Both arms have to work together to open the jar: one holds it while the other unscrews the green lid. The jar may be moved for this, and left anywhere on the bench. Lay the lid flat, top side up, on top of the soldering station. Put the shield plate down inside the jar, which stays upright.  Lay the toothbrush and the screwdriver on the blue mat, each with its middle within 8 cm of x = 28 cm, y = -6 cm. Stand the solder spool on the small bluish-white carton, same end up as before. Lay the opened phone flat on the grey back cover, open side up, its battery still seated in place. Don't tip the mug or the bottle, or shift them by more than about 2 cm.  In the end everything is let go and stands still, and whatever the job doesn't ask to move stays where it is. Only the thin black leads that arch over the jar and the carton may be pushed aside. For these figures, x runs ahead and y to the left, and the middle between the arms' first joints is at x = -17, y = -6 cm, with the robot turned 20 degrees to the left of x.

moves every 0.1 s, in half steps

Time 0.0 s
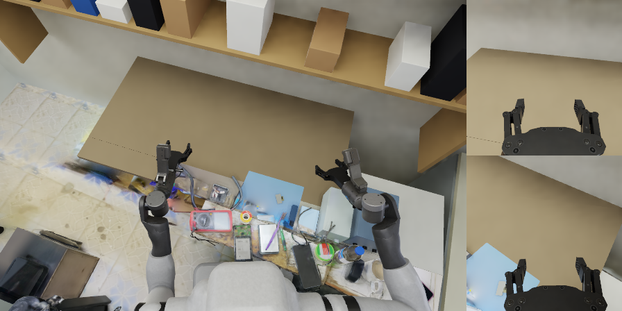C565 R586747357476556579596499530072e629737236 L450746378514525596599500486072e440775248

R475516489495492495500
R453530477487484488500
R446534474485482487500e529432513
R448532476487482486500e532412516
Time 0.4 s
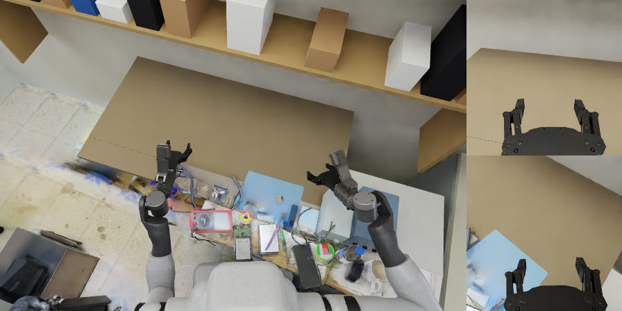C565 R577752353473564572592495539072e632730238 L450746378514525596599500486072e440775248

R450540473487480484500
R450538473487482486500
R448534474487482486500e500486539
R442534473485480487500e491512549
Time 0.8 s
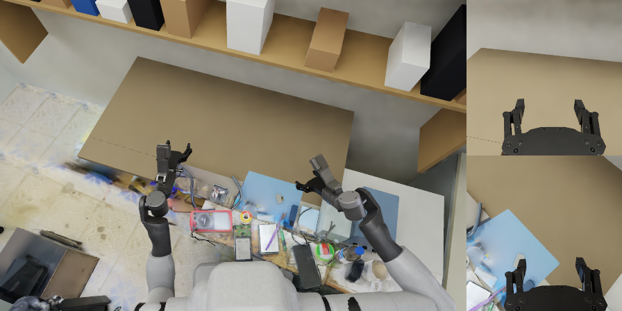C565 R567760348471574561585491551072e634723244 L450746378514525596599500486072e440775248

R446530476487480486500
R443528479487482488500
R440532475487480488500
R442530477488480490500e494474552
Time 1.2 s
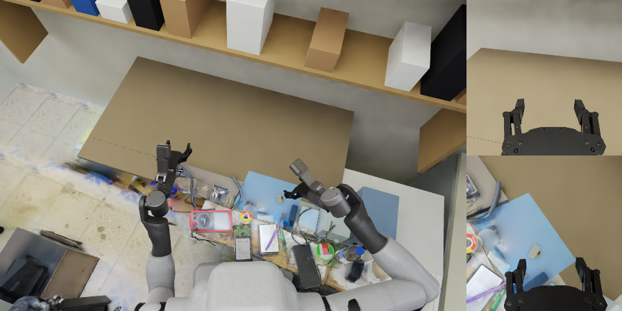C565 R557766343471581551577489562072e631727253 L450746378514525596599500486072e440775248

R448532476487482488500
R451534477487482484500
R448534476487482486500
R451532477487482486500
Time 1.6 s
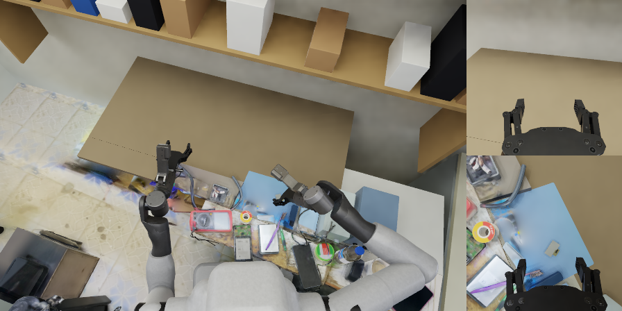C565 R545774337472589537567490574072e628719267 L450746378514525596599500486072e440775248

R446536474487480486500
R451532479489482486500
R451534477487482486500e461460569
R448536476487480484500
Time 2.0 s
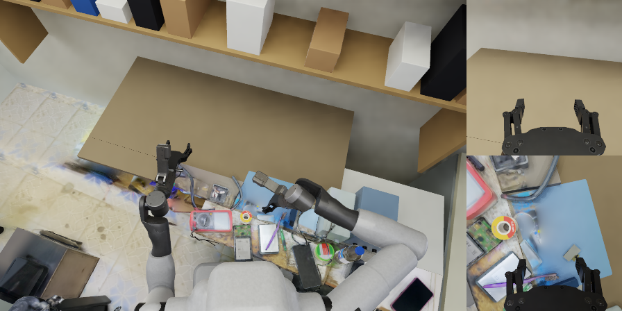C565 R534781331477594525555491583072e621713281 L450746378514525596599500486072e440775248

R453532479487482486500
R451534477487482486500
R451534477487482486500
R455532478489482486500e436466556
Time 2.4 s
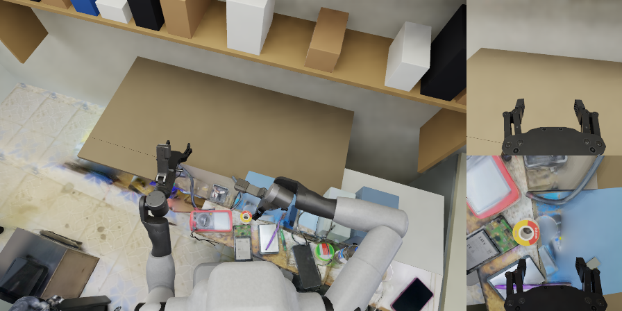C565 R524788326483598513543495590072e610708293 L450746378514525596599500486072e440775248

R475518489494490491500e458466535
R480514494495492493500
R478516492495492493500
R475516489495492495500
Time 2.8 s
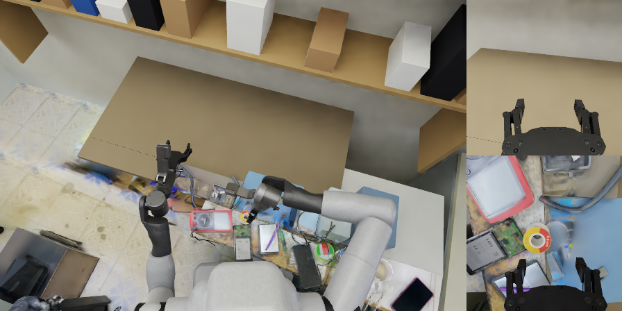C565 R519791324487599509538497593072e602705298 L450746378514525596599500486072e440775248

R482516489495494495500e463466520
R486512493495494495500e463454518
R492508500499494494500
R492508500499496496500
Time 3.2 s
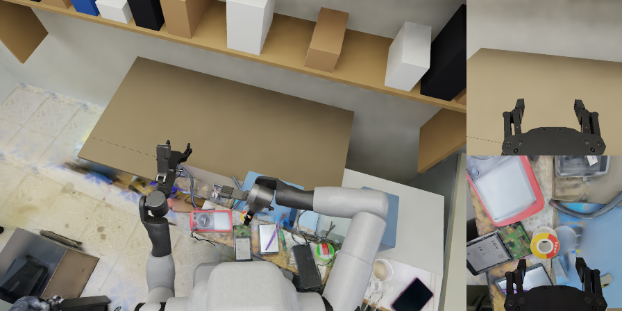C565 R516793322490599505533499594072e595699302 L450746378514525596599500486072e440775248

R489508496497496496500e469470510
R489508494495496497500e465462511
R494504501
R498504502
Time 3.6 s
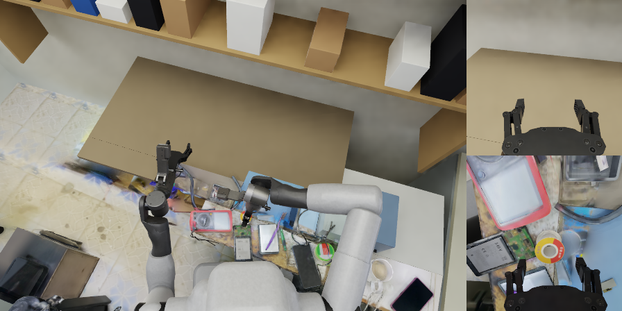C565 R514795321491600502531501595072e590695304 L450746378514525596599500486072e440775248

Re492488502
Re492488502
hold
hold
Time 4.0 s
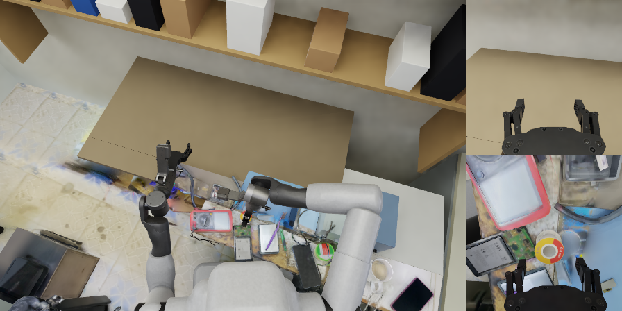C565 R514795321491600503531500595072e589694304 L450746378514525596599500486072e440775248

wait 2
R500518500
R498532500
R501538496e477494507
R500532498e473482507
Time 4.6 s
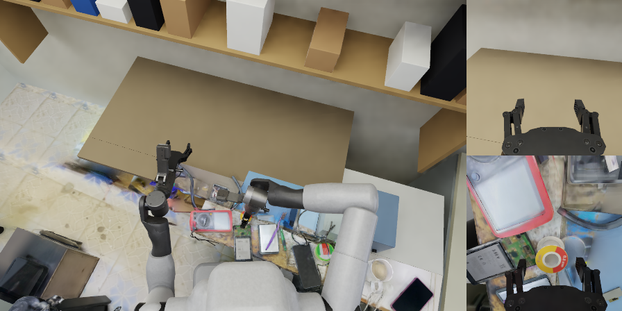C565 R513800321490600502531501595072e587695305 L450746378514525596599500486072e440775248

R505524503
R504518501
R502516500
R502516500e482488503
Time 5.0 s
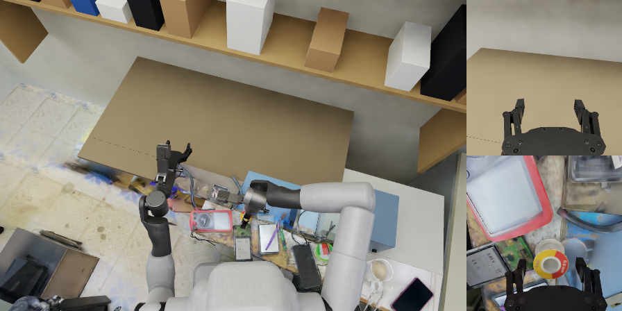C565 R513804321491600502531501595072e585694305 L450746378514525596599500486072e440775248

R500516500e478486504
R504516501
R502510502
R502506500
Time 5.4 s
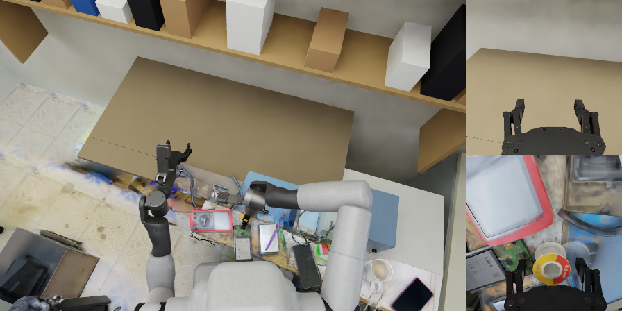C565 R513806321491600502531500595072e582693306 L450746378514525596599500486072e440775248

hold
hold
hold
R500500500500500500460
R500500500500500500460
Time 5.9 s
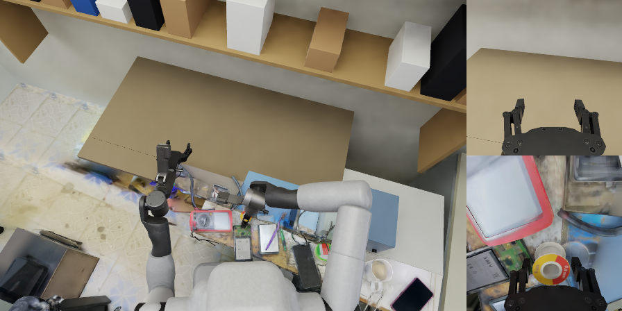C565 R514806321491600503531500595055e582693306 L450746378514525596599500486072e440775248

R500500500500500500460
R500500500500500500460
R500500500500500500460
R500500500500500500460
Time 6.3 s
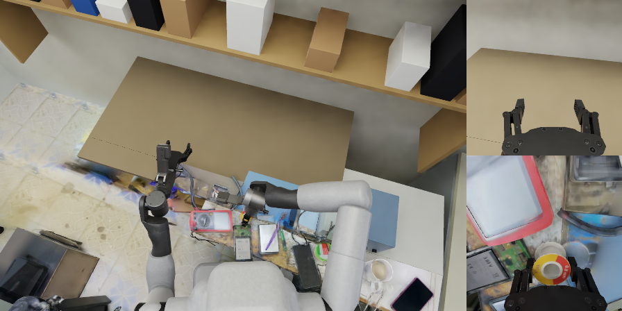C565 R514806321491600503531500595049e582693306 L450746378514525596599500486072e440775248

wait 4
R510456500
R518410500
R547402509
R573418510
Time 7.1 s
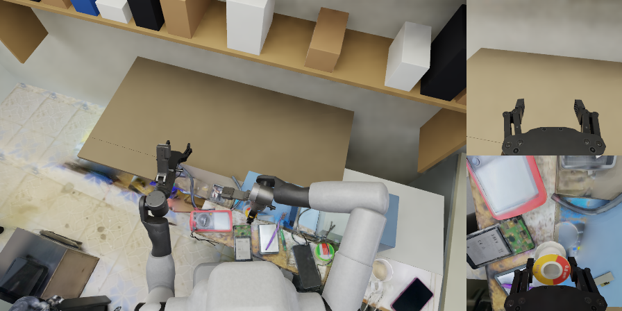C565 R521792321491600502531501595049e590684301 L450746378514525596599500486072e440775248

R580444504e564450453
R570458504e550458455
R566466505
R544478504
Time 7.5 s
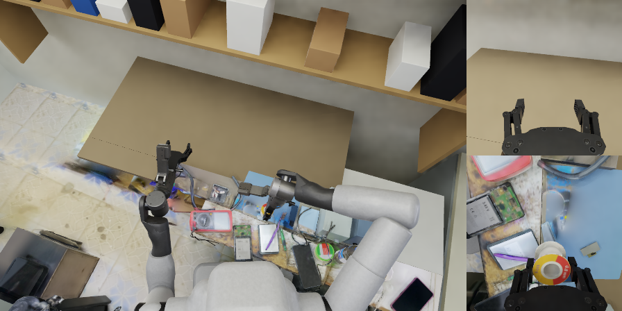C565 R534784323491600502531500595049e602676292 L450746378514525596599500486072e440775248

R543478502
R555472501
R566466505
R541478502
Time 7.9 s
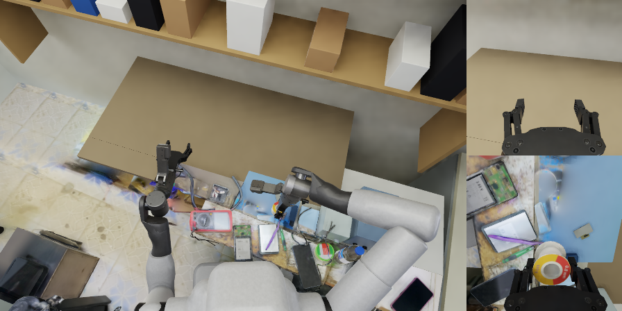C565 R545779323491600502531500595049e610674284 L450746378514525596599500486072e440775248

R545480499
R558478495
R569474497e556516444
R542484498e542524465
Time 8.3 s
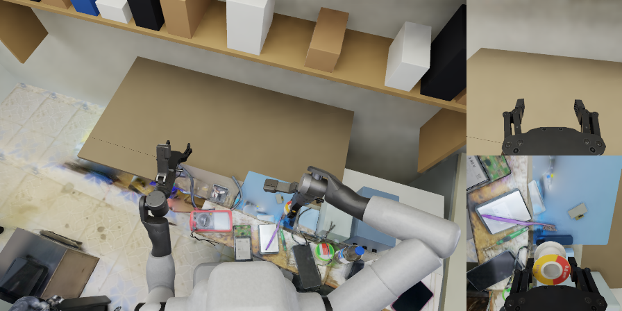C565 R556775322492600502531500595049e617674276 L450746378514525596599500486072e440775248

R539492490
R555494481
R571494480e552534435
R544496487e540540457
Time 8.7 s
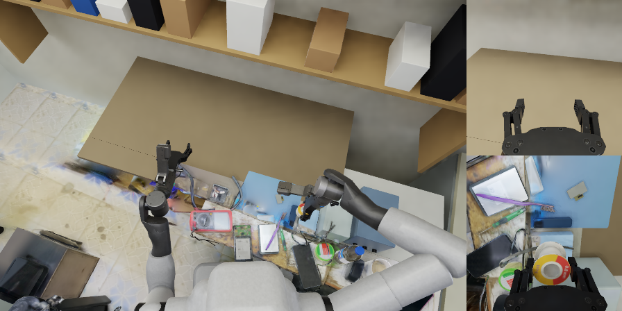C565 R568774319492600502531500595049e625679266 L450746378514525596599500486072e440775248

R536506487
R551512482
R563518477
R536540485e526558468
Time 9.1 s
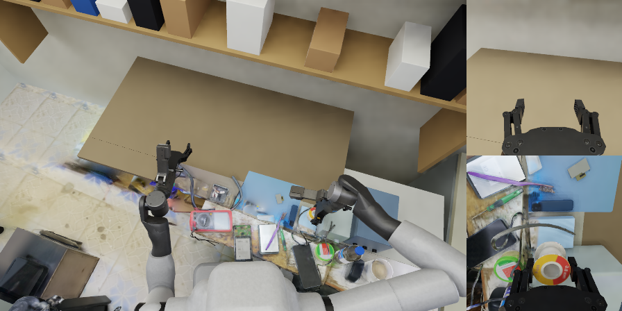C565 R578778316492600503531500595049e631686258 L450746378514525596599500486072e440775248

R509562492e514554499
R499568496
R500546498
R500536498
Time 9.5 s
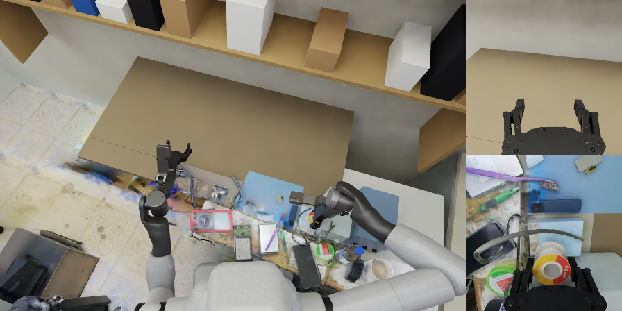C565 R579789315491600502531500595049e632693259 L450746378514525596599500486072e440775248

R498534502e504532507
R498534500e503536505
R498528498
R498520500
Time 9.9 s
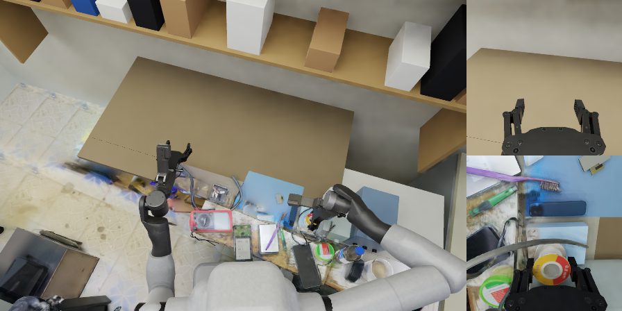C565 R578795315491600502531501595049e633697260 L450746378514525596599500486072e440775248

R498516502
R498514502
R500514502e500516502
R498512502e502518500
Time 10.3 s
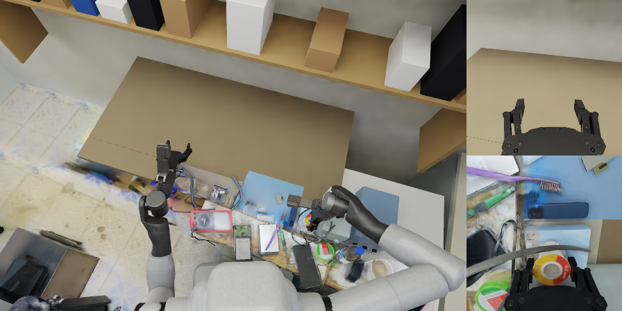C565 R578799315491600502531500595049e632699261 L450746378514525596599500486072e440775248

R498512500
R500508502
hold
hold
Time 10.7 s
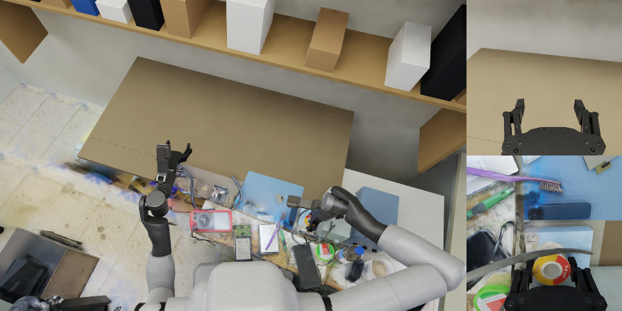C565 R578800315491600502531501595049e632700261 L450746378514525596599500486072e440775248

hold
hold
R500498502502500500517
R500498502500500500517
R500498500500500500515
